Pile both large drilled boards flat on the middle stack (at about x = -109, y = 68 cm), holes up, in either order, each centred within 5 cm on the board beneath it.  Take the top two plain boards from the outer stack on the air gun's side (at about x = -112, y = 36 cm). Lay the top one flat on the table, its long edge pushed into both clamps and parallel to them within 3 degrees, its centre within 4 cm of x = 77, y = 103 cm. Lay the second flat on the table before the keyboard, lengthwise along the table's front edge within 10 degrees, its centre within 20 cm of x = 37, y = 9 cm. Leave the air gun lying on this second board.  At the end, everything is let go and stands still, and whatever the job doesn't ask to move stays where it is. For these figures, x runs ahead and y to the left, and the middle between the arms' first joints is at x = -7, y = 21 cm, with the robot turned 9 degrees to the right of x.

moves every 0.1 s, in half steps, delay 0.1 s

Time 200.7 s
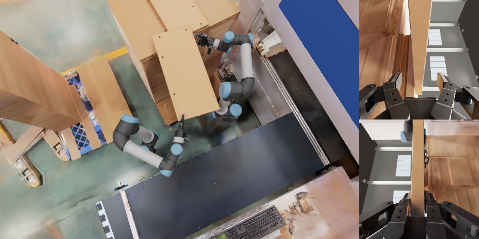C579 R502855327518500598500600500018 L527856489407500536500400501060

L524478499
L524460499
L524428499503500499525
L515408500503500499525
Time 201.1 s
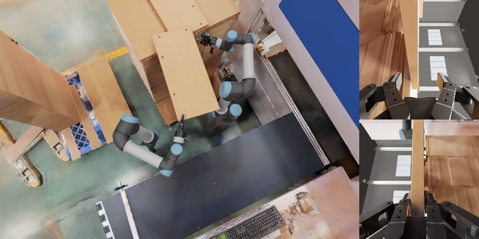C579 R503855327518500598500600500018 L532852489407500536500400501061

L511396500502500501522
L510398502500502500509
L508436501
L506470502
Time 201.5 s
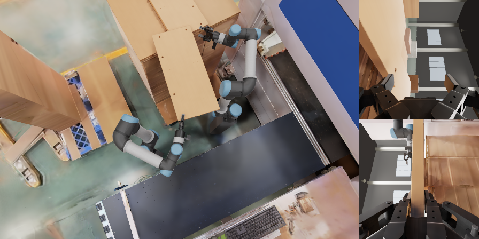C579 R503855327518500598500600500018 L533835489407500536500400501085

L506498502
L504496502
L504496502
L504496502
hold
